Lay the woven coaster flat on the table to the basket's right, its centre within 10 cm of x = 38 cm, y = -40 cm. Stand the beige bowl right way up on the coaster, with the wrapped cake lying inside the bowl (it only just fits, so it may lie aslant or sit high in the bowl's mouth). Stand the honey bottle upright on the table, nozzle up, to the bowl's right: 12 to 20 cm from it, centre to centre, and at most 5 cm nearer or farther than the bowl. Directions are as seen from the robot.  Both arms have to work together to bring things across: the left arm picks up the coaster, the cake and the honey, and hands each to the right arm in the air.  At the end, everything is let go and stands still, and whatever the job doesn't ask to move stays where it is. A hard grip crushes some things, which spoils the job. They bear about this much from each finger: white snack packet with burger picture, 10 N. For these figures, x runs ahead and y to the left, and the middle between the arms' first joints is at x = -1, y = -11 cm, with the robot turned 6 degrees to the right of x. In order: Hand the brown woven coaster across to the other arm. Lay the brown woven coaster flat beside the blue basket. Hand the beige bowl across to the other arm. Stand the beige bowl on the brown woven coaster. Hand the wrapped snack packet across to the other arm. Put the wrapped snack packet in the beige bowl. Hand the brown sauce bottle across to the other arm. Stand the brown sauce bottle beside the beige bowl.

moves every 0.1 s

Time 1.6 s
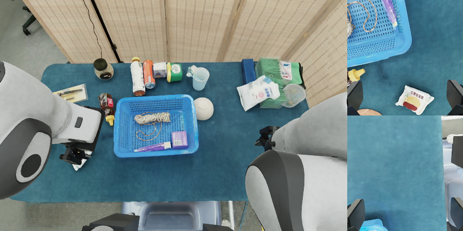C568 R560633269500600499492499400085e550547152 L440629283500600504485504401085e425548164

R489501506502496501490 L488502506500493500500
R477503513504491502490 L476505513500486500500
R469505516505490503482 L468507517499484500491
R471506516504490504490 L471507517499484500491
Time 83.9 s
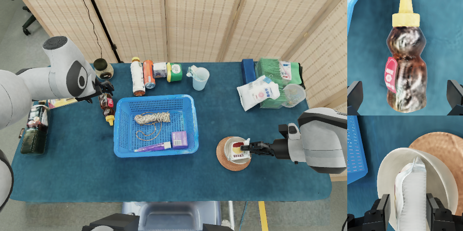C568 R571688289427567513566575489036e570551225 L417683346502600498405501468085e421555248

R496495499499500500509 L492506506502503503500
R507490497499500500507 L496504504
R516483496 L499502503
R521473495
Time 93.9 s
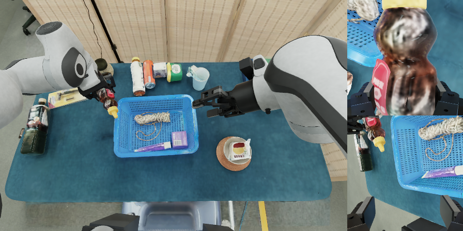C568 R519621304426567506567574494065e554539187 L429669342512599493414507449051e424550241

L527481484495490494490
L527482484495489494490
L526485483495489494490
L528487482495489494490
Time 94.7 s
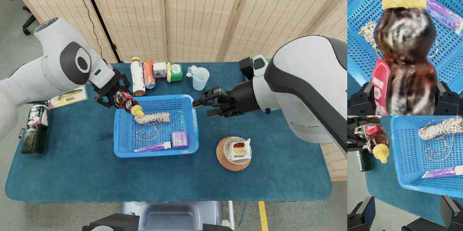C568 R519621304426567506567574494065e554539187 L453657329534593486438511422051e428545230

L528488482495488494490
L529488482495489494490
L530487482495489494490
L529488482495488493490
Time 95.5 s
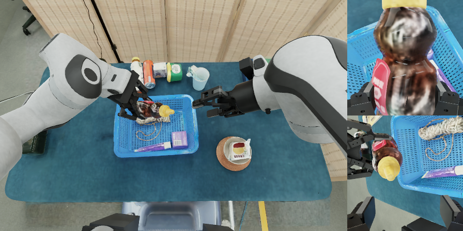C568 R519621304426567506567574494065e554539187 L478648315555582489470507405051e432541217

L517499489497493496490
L514500491498494497490
L516498492497492496490
L519499488497493496490
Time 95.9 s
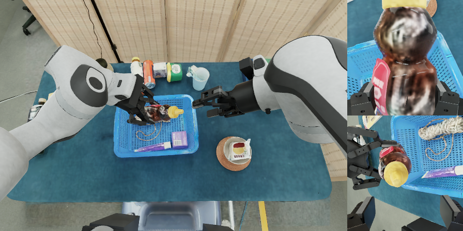C568 R519621304426567506567574494065e554539187 L485648311561578491480504402051e434540213

L512500492498496498490
L508499496498496498490
L507500496498496498490
L509500494499496498490
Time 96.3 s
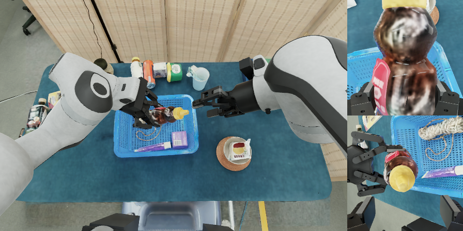C568 R519621304426567506567574494065e554539187 L489648309564576492486502401051e434540211

L509499495499497499490
L507499496499497499490
L506500496498497499490
L506500496499497498490
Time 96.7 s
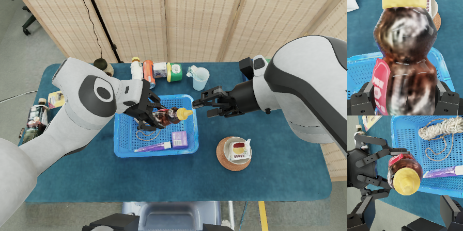C568 R519621304426567506567574494065e554539187 L492648307566575494490501401051e435540210

L506499496499497499490
L503499498
hold
hold
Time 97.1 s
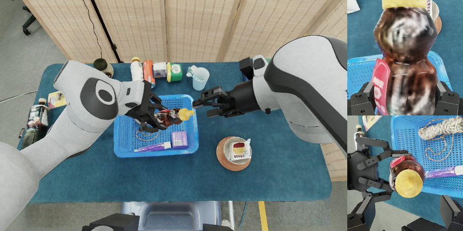C568 R519621304426567506567574494065e554539188 L493647307567574495492500400051e435540209

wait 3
R491509503
R481519505
R475525506
R478522506
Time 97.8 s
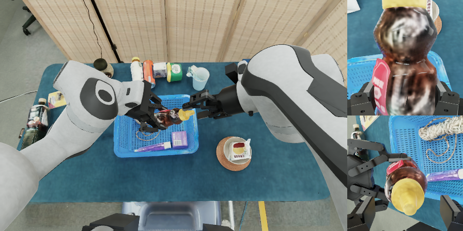C568 R511628306426567506567574494065e553539192 L493647306567574495492500400051e435540209

R483515504
R485514503
R490509502500500500460
R497503501500500501460
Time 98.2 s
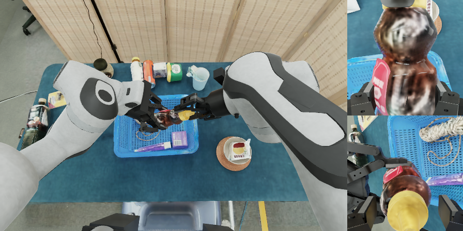C568 R506633307426567506567574494057e553539195 L493647306567574495492500400051e435540209

R502498500501500501460
R501498500500500500460
R500499499500500500460
R501501499500500499463
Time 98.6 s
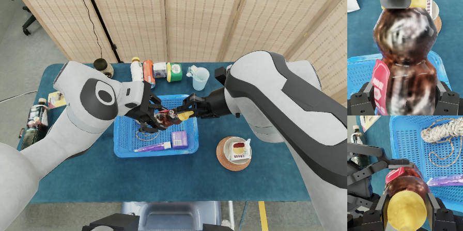C568 R506633307425566506566575494037e553539195 L493648306566575495492500400051e435540209

R500501499500500500463
R500501499500500500463
hold
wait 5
L500499500500500500534
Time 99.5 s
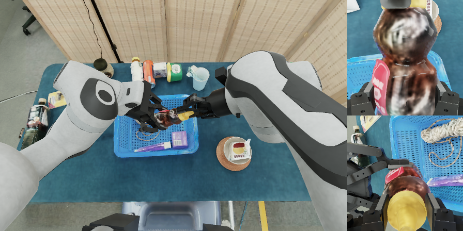C568 R507632307425566506566575494037e553539195 L493648306566575495492500400051e435540209

L500500500500500500534
L500500500500500500534
R500497502 L498504499500500500526
R500494503 L498506498500500501518
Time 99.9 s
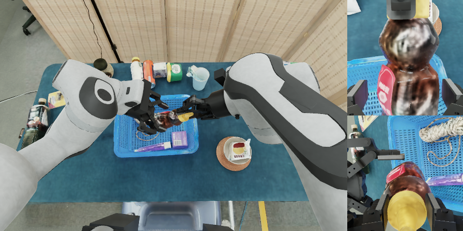C568 R506633307426567506567574495037e553539195 L493647307567574495492500400079e435540208

R500496501 L499504499500500500510
hold
hold
hold
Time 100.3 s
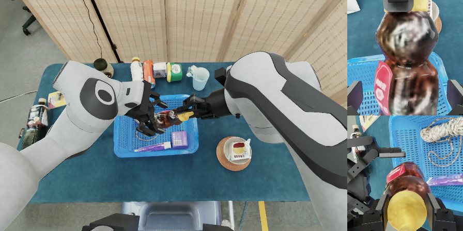C568 R506633307426566506566575494037e553539195 L493647306567574495492500400085e435540208

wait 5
L490489501
L480478502
L476473501
L478474500
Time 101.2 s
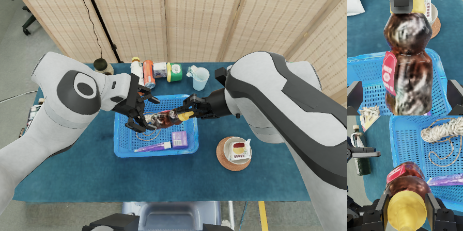C568 R506633307425566506566575494037e553539195 L485639307567574495492501400085e434539204

L480477500
L479477501
R510497499500500497490 L477475500
R520494497499500495490 L478476500
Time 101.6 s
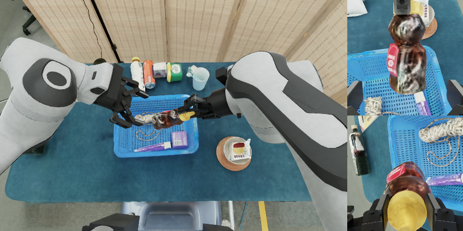C568 R509632306427568506568573494037e553539194 L477630308567574495492501400085e433539200

R523493496499500494490 L480477501
R526492495499499494490 L489487500
R530492495499500492490 L498498499
R533490495499500492490 L501503498
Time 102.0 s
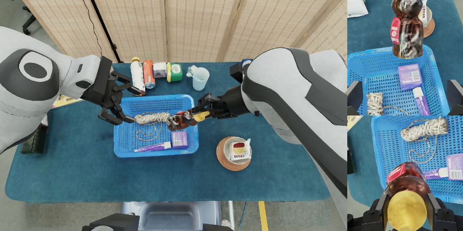C568 R520629304434575506575566493037e554539189 L473625308567574495492501400085e433539198

R534491493500500492490 L500501500
R534496494499499492490
R532497495499500492490
R532501495499500492490
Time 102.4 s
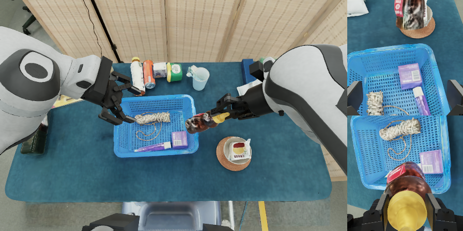C568 R534626302443582505581558493037e554539186 L473625308567574495492500400085e433539198

R532506494499500491490
R533510493499500492490
R534510495499500492490
R534509495500499492490
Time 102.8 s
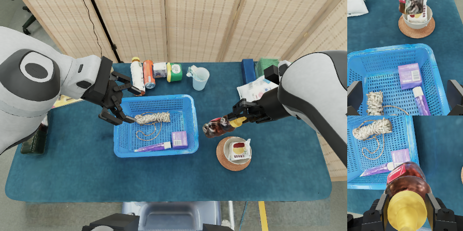C568 R548630299452588504587548492037e554539184 L473625308567574495492500400085e433539198

R533509495500499492490
R533510494499500492490
R534511494499500491490
R533510495499500491490
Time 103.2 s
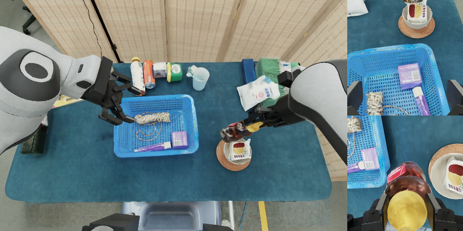C568 R561634297463593503592537492037e555539184 L473625308567574495492500400085e433539198

R533510496500499492490
R534510495500499492490
R534511496499500492490
R533514496499500491490
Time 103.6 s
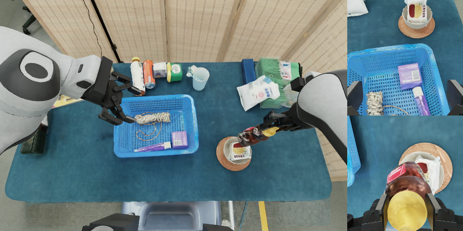C568 R575638294473596502596527491037e555539185 L473625308567574495492500400085e433539198

R532516497499499491490
R531517496500499492490
R529519496500500493490
R529522496500500493490
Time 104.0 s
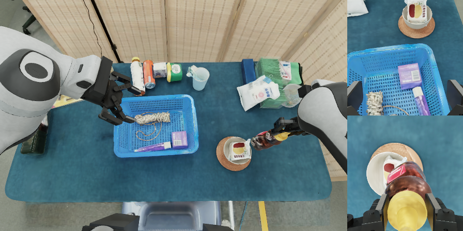C568 R587645292484599502598516491037e556539187 L473625308567574495492500400085e433539198

R527524497499499493490
R527523498499499494490
R527522498499499494490
R527522496500499493490
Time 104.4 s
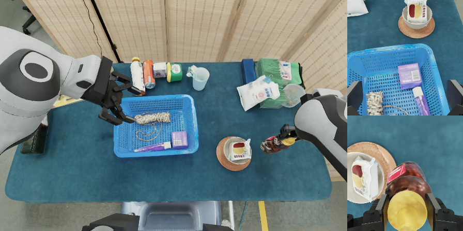C568 R598654291492600500599508491037e558539193 L473625308567574495492500400085e433539198

R525524496500500493490
R520525498500500495490
R517526499499499496490
R511528501500499497490
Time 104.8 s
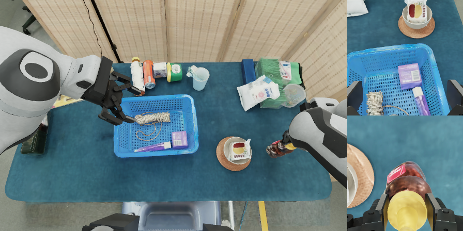C568 R605664289498600500600502491037e561540199 L473625308567574495492500400085e433539198

R507530500
R503527501
R502523502
R501516502
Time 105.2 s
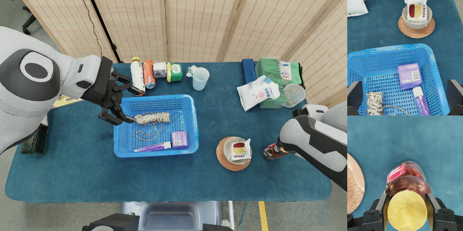C568 R607675289499600500600501491037e563542205 L473625308567574495492500400085e433539198

R500513501
R500507501
R500502502
R500500502500499499528
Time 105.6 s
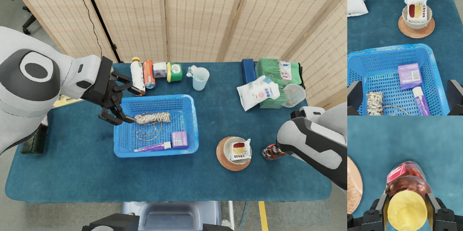C568 R607677289499600500600501491037e564542207 L473625308567574495492500400085e433539198

R500500502500499499528
R500500501500499500528
R500501500500499500521
R500501500500500500512
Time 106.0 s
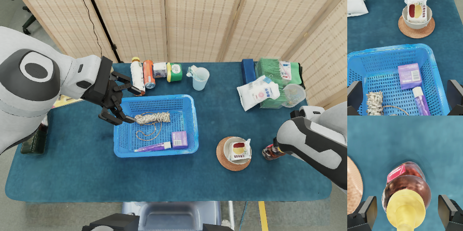C568 R606677289500600500600500492063e564542207 L473625308567574495492500400085e433539198

hold
hold
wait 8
R500488500
R500475500
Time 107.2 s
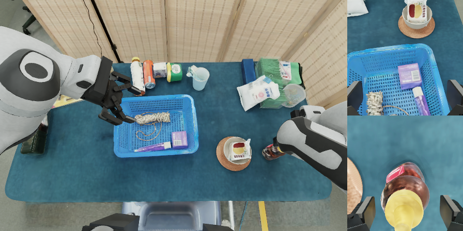C568 R607675290500600501600500491065e563542206 L473625308567574495492500400085e433539198

R499463499
R499461498
R500479498
R500480499
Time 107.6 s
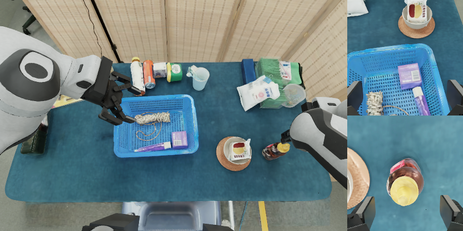C568 R607662290500600501600500491065e560540197 L473625308567574495492500400085e433539198

R499477499
R499469499
R498473498
R499484498
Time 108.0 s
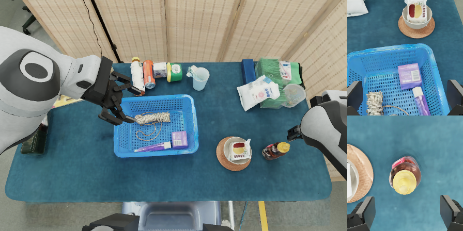C568 R607652289500600501600500491065e559539192 L473625308567574495492500400085e433539198

R500488500
R499488499
R499488499
R499491499
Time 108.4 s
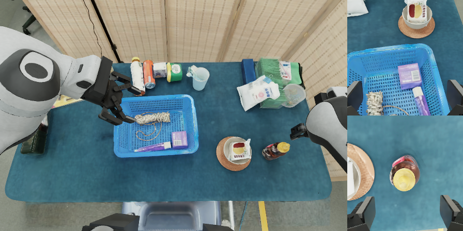C568 R607648290500600501600500491065e558539190 L473625308567574495492500400085e433539198

R499492499
R499492499
R498491499
R498493499
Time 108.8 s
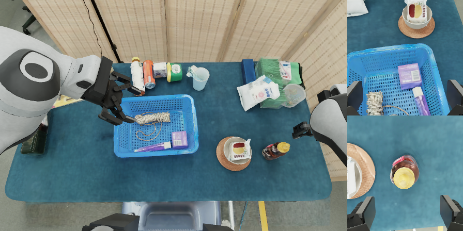C568 R607645290500600501600500491065e558539189 L473625308567574495492500400085e433539198

R499497499
hold
hold
hold
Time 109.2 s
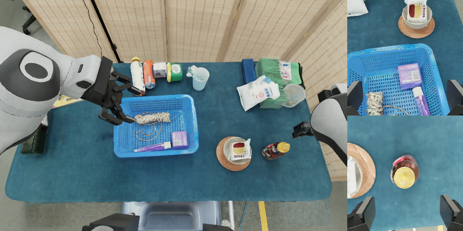C568 R607645290500600500600500491065e557539189 L473625308567574495492500400085e433539198

hold
hold
hold
hold
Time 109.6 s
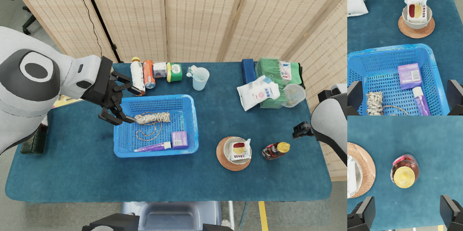C568 R607645289500600500600500491065e557539189 L473625308567574495492500400085e433539198

hold
hold
hold
hold
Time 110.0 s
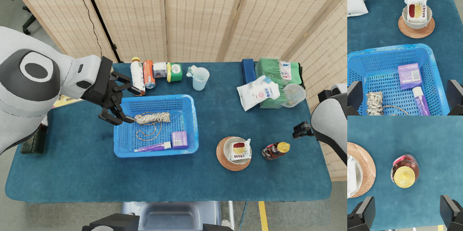C568 R607645289500600500600500491065e557539189 L473625308567574495492500400085e433539198

done
